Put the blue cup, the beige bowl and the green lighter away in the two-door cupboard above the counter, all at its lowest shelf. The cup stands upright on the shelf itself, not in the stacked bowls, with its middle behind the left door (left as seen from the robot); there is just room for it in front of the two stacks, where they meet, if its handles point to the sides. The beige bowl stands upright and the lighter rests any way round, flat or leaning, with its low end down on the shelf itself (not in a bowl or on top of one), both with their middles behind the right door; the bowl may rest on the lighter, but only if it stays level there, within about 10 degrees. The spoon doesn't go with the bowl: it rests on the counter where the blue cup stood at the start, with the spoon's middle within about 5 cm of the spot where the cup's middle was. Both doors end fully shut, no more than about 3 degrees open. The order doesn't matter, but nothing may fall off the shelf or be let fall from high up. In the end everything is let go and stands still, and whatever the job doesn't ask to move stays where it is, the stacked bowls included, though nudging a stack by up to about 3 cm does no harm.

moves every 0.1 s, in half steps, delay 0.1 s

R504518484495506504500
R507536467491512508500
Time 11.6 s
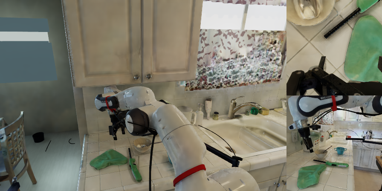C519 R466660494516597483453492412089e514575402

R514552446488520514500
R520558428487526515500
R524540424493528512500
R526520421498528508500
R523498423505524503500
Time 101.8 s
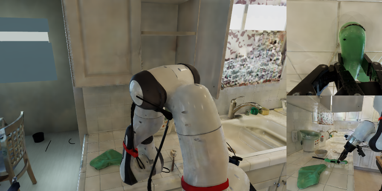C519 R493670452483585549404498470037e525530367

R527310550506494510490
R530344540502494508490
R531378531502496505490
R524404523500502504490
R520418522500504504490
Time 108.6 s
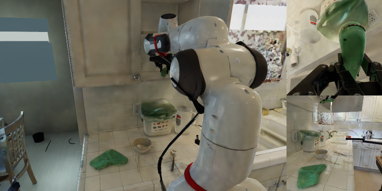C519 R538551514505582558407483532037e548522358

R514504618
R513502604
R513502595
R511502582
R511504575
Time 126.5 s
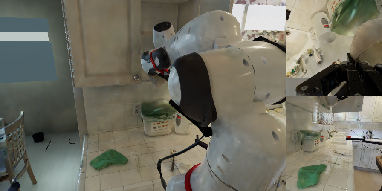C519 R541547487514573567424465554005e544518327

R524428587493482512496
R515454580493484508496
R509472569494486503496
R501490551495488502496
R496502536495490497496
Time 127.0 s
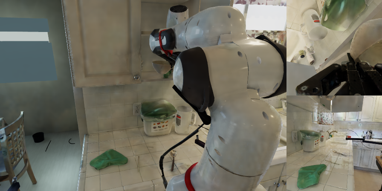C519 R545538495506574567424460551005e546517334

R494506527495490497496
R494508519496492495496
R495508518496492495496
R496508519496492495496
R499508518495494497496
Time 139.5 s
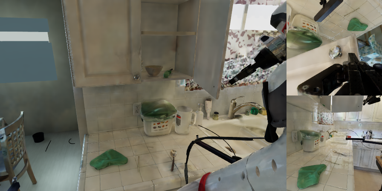C519 R601547434441571538444497417000e578526309

R503472568508494498500
R495470550506498497500
R497470535506500497500
R505468528507502495500
R507468525507502495500
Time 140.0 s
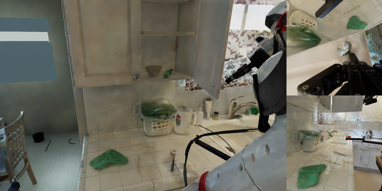C519 R599548439439571536446497416000e578524315

R509468525506502497500
R510470524506504497500
R511470525506504497500
R511470525506504497500
R510474524506502497500
R507484520
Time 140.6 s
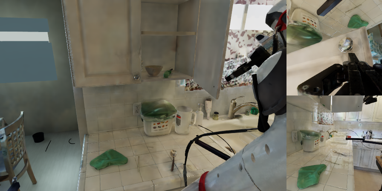C519 R599544440440570538445499416000e578524316

R506494515
R504502509
R503504504
hold
hold
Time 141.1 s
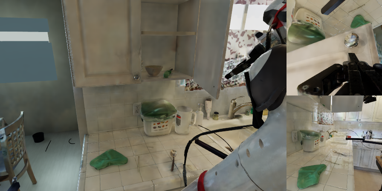C519 R600544443442571539445500417000e577523318

hold
R497498496
R497498498
R495496497
R497498496
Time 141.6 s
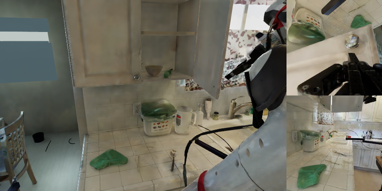C519 R600544443441571539445501416000e577523318

R497498496
hold
hold
hold
hold
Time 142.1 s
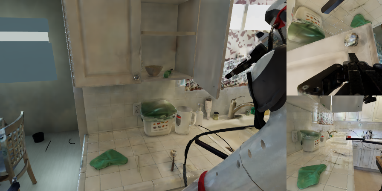C519 R600543442441570539446501416000e577523317

R498504499
R498504499
R481506496497504501500
R466506495497508501500
R448506494498512499500
R440504492498514499500
R433506488499516497500
R429508488499516497500
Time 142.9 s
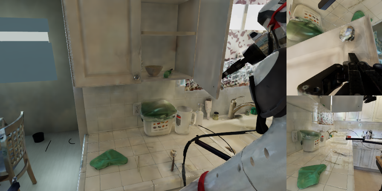C519 R590543443442570542441500419000e575524311

R407512494498520499500
R390514500498524499500
R360516513497530496500
R336520522497534496500
R328520541497536496500
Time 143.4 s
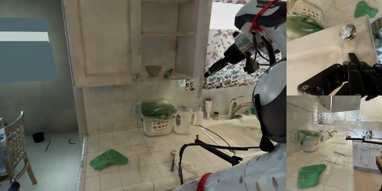C519 R569542446447570549432500427000e570525304

R331522556497538496500
R345522576497538498500
R357522592497538501500
R373520612497538501500
R383520631496538500500
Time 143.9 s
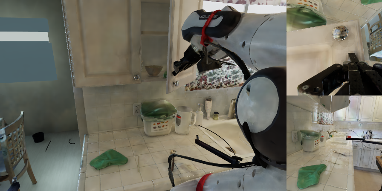C519 R536542459459569559418501442000e561524304

R394520647496538500500
R404516662496538500500
R426512665497534498500
R436510666497532498500
R457508646497526498500
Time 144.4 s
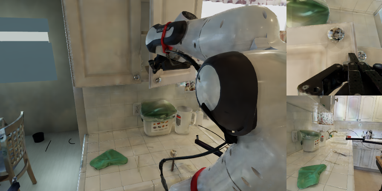C519 R514544483471569566408499460000e551518322

R477504627497524498500
R493502602497520498500
R502500586497518496500
R504500571497514496500
R504504562499512497500
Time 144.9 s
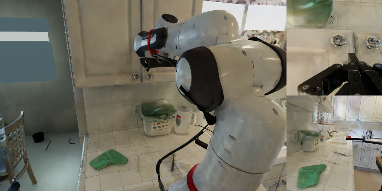C519 R509543497477570568405499469000e547517337

R510506547497510496500
R514508536497508496500
R517510528497506498500
R518510521497506498500
R517512519497506498500
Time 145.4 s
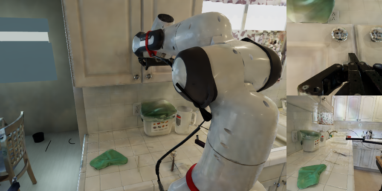C519 R508542500478569569405500470000e546518341

R516514516497506498500
R523508479
R527500440
R535492393499500497540
R542492352498500499540
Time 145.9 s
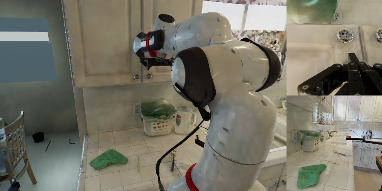C519 R511542499481570569404500473003e546518338

R538496354498500499540
R533502372497498501540
R522512412499496502540
R514518446499496502540
R510522469497496501540
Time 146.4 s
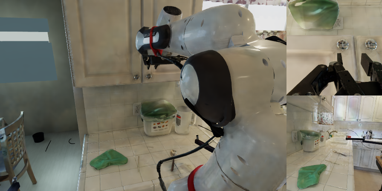C519 R516539481483570569403501475048e547518323

R506520481497494501540
R504516484499494502532
R504512484499494502523
R503508486499496502514
R501502487502496501505
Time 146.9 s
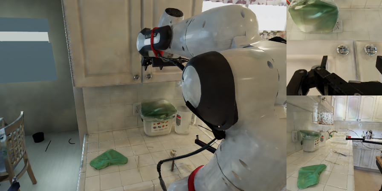C519 R517542480482571568404500474089e548518321

R499500490
R497498494
R496498500
R496498503
R497500505
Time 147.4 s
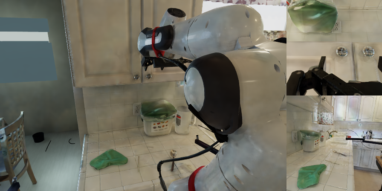C519 R517541478481571568404500472089e548519319

R499500506
R499500506
R499500506
R500500504
R500500504
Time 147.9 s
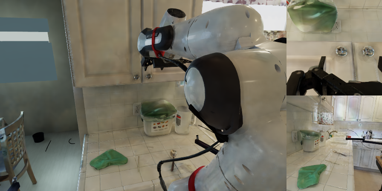C519 R517542479481570568404500472089e548519319

R500500504
R500500504
R500500504
hold
hold
hold
R499496502
R499496502
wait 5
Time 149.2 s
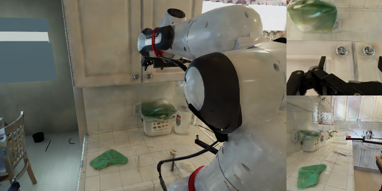C519 R517541479480570569404500472089e548519319

hold
hold
hold
hold
hold
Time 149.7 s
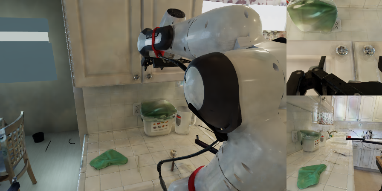C519 R517541479480570569404500472089e548518320

hold
hold
hold
hold
hold
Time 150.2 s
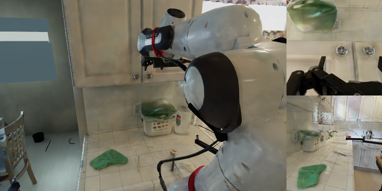C519 R517541479480570569404500472089e548518320

done
